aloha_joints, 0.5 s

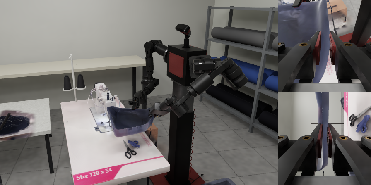R joints -85 108 72 -84 105 22 -20, 436 190 167, 45 89 1, 0 0 -100, 8. L joints 87 8 -52 -84 13 -63 -44, 377 382 196, -5 -79 -61, -95 22 -21, 13. Camera 936 1678 870, -32 -88 -34, -94 34 0
[1.521, 0.140, -0.908, -1.470, 0.227, -1.093, -0.761, 0.15, -1.488, 1.891, 1.252, -1.464, 1.837, 0.380, -0.350, 0.09]

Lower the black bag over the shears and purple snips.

[1.700, 0.062, -0.957, -1.551, 0.064, -1.025, -0.549, 0.00, -1.501, 1.894, 1.251, -1.491, 1.830, 0.385, -0.414, 0.00]
